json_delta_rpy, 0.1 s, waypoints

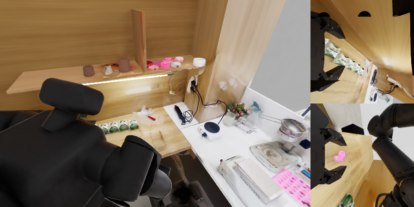R 38 302 46, -40 83 -39, 90 43 0, 85. L 372 333 117, 77 -24 -59, -27 -96 3, 108. Camera -157 -373 799, 74 33 -58, 41 -91 0

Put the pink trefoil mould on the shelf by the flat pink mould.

{"right": {"position": {"x": -3.5, "y": 8.4, "z": -9.8}, "rotation": {"roll": 0.1, "pitch": 0.1, "yaw": 0.0}}}
